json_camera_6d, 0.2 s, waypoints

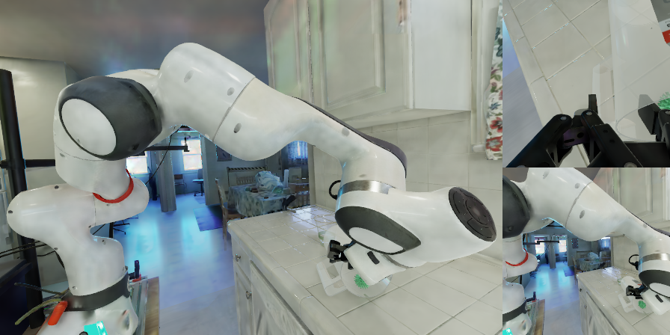R 239 249 531, -12 56 82, 95 30 -7, 46. Camera 388, -7 -100 -7
{"arm": {"position": [0.239, 0.249, 0.531], "rotation": [0.287, -0.770, 0.570, 0.951, 0.301, -0.072], "gripper": 0.046}}

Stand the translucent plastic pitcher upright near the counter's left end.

{"arm": {"position": [0.236, 0.255, 0.532], "rotation": [0.288, -0.763, 0.579, 0.952, 0.292, -0.088], "gripper": 0.006}}
